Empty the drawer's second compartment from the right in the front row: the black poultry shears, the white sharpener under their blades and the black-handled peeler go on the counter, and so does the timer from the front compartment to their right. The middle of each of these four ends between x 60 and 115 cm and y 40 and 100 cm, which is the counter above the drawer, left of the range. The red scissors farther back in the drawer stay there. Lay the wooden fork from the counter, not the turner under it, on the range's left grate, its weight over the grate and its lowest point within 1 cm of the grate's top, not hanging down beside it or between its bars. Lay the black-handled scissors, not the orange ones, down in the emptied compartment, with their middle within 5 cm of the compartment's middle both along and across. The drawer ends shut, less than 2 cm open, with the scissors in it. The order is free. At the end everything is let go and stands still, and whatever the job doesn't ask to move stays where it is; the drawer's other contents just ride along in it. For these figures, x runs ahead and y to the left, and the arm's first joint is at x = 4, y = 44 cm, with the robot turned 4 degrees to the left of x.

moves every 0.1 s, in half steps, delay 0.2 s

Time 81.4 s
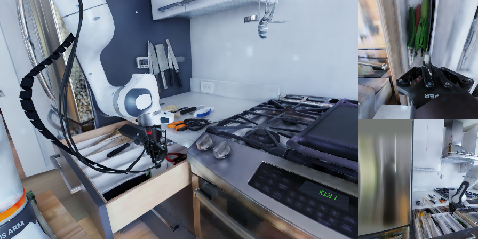C520 R471607411503600496434505575015e426453355

R497498496499500502487
R499498497500500500487
R499498497500500500487
hold
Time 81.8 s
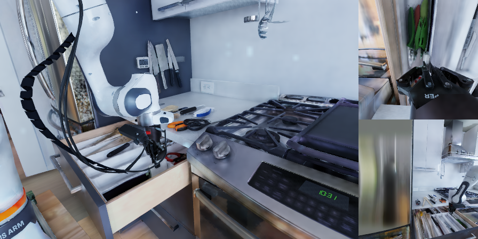C520 R470607411503600495434506575013e425452354

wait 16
R493480496
R491460495
R489426494
R488398493
R493372501505504503490
R496356507511510506490
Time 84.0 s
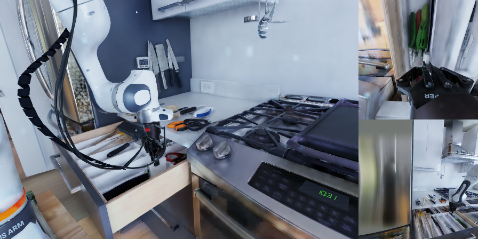C520 R470601410503600494434507575013e421450349

R507344517518518509490
R518340526521524511490
R539342537526528514490
R559346547527532517490
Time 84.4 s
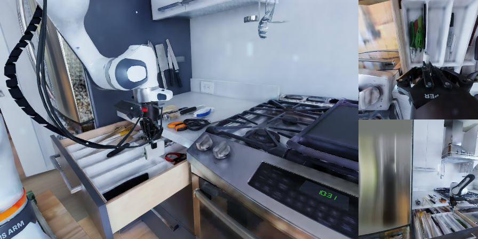C520 R469580411499600500441499580013e411445338

R576376556530536511490
R588406565532538508490
R592444569532540503490
R594470570531542501490
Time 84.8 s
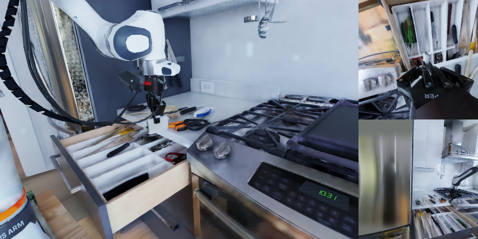C520 R477559418494599516456483588013e406443329

R580490558524532497490
R588506560522532496490
R594512566522534496490
R593512563521532495490
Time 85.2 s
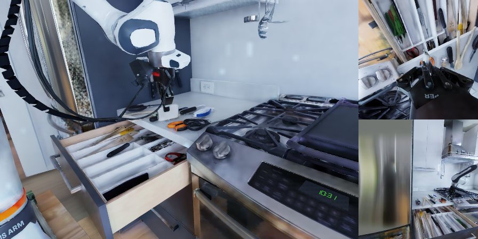C520 R486554425498595532472469591013e408444331

R600514567522534496490
R605514572523536494490
R600514567523534494490
R603516571523532494490
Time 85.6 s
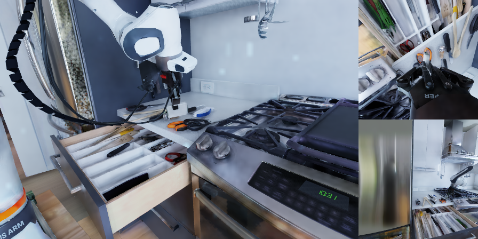C520 R495554431504591541484460590013e412445335

R605516574524534493490
R598516570522530493490
R599518573523532492490
R603518575524532493490
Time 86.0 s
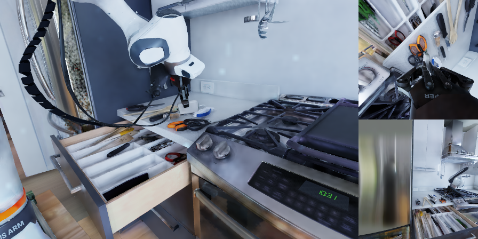C520 R507554439514584552500448585013e418447342

R598518568523530492490
R604520569523532492490
R611520568523534492490
R606520561520532492490
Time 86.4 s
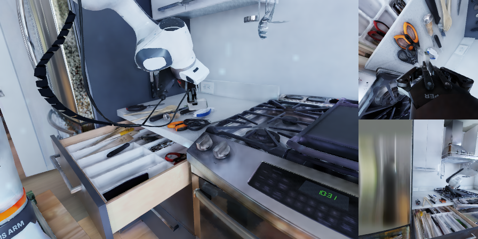C520 R515554447522578558509439579013e423450349

R609522563522534493490
R614524563523536494490
R608524557522534493490
R611526559522536493490
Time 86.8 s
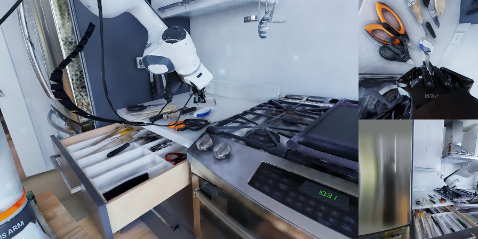C520 R525554455532571563519430569013e429455356

R616526559522538493490
R608526553519534494490
R611532555521536495490
R614536554521540495490
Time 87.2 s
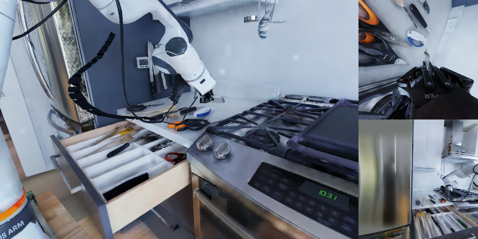C520 R537554464544560567527420554013e437463364

R602538547516536495490
R594554552510528494490
R585568554506522497490
R571568542502516496490
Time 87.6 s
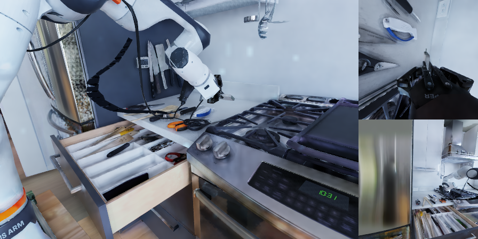C520 R547555470554552566533415541013e440471372

R565576532499512497490
R556576523496510498490
R550572517496508500490
R545568513497508501490
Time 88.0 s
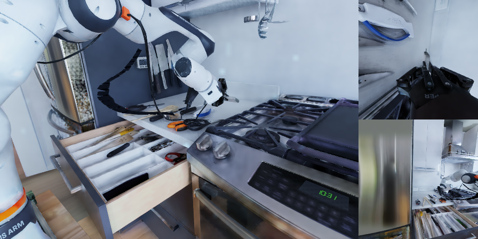C520 R553560476557550565533413537013e442480379

R539560507496508503490
R535556498496508503490
R532554492498510504490
R529554488498510504490
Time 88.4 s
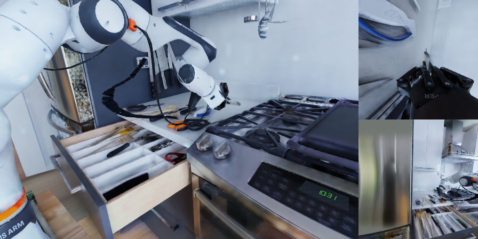C520 R556565479557549565532413538013e444486382

R527556487498510504490
R524556490498508504490
R520552492496506503490
R517546493496506503490
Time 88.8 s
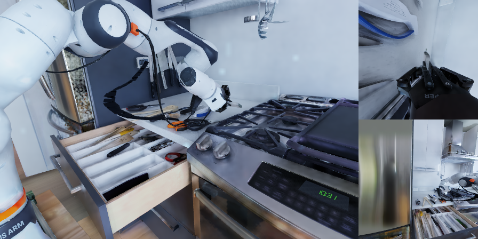C520 R557568479558549565532413537013e445488383

R517540493496508503490
R516538491496508503490
R516536491498508504490
R517538489498508504490
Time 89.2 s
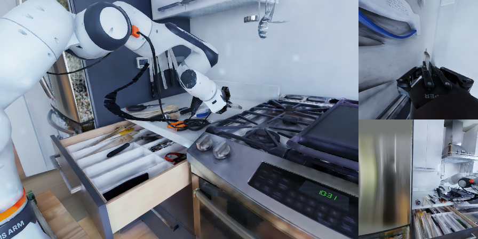C520 R557569479558549565532413537013e445490384

R515534490498506504490
R512526490496506503490
R507512495
R506500497
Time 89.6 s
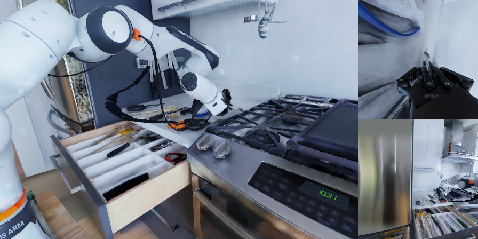C520 R559574478559551563534414537013e446492385

R502498496
hold
hold
hold
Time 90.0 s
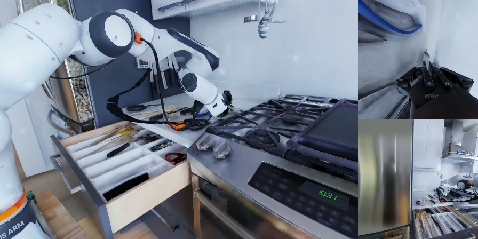C520 R560574478560551562535414537013e446493385

R497498501502498501517
R496498500500498500517
R496498500500498500517
R495498502500498500508
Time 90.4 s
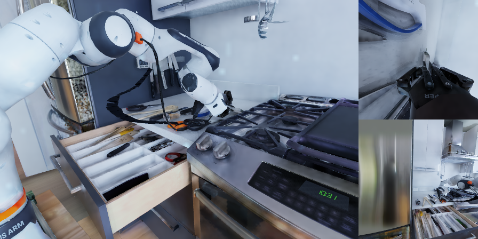C520 R560574478560551562535414537023e447493385

R495498502
R497498501
hold
hold
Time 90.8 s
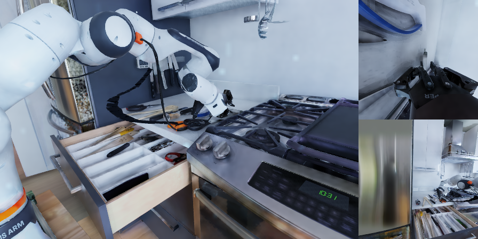C520 R559574478560551562535414537031e447493385

hold
hold
hold
hold
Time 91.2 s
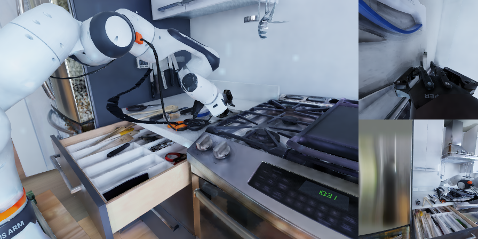C520 R560574478560551562535414537031e447493385

hold
R485484485
R474470473
R456454468496494503500
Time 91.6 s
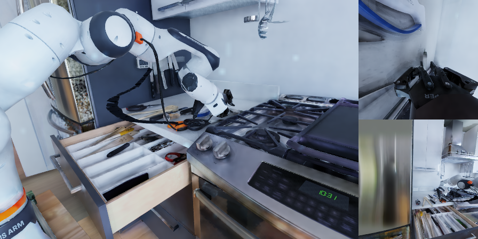C520 R560573478560551562535414537031e446492384

R443444467494490503500
R429452480487482507500
R435464490487482507500
R443486488484482512500
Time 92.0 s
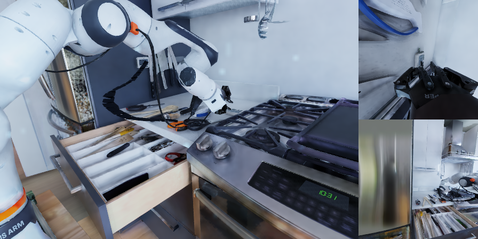C520 R554566476556553564533415541031e445485380

R449488493485484510500
R455492494485482510500
R451494499484484512500
R434492501478478516500e446446491
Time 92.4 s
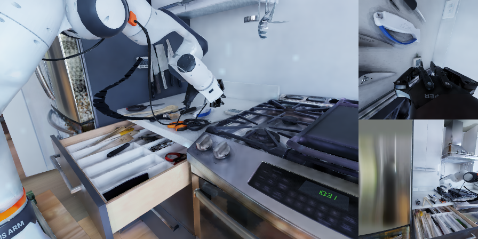C520 R547560478546559566529419552031e445476374

R414492504472470519500e425442501
R402488502465466522500
R403482496464466521500
R407480491464466521500
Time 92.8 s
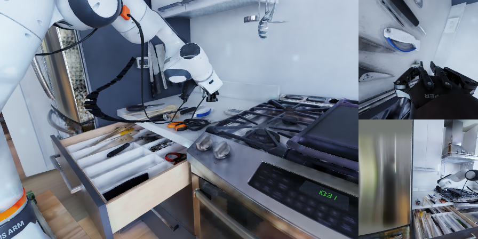C520 R535557483530570565522429566031e440471372

R412486492465466520500
R417492494466466518500
R416498501466464509500
R416500510468462501500
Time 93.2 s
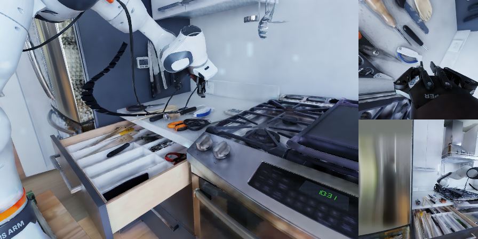C520 R520554484510582556511443581031e434466371

R416504517469462495500
R415508518470462493500
R445508514478474495500
R449510511478474495500
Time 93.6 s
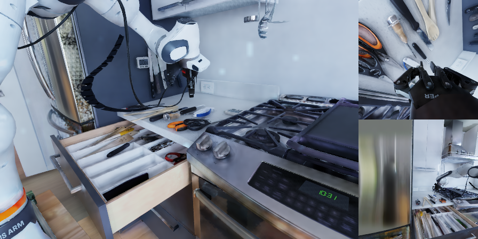C520 R507555486501589546493455589031e431464371

R446514508476472494500
R460512506479476493500
R450514512479472493500
R443516513477468492500
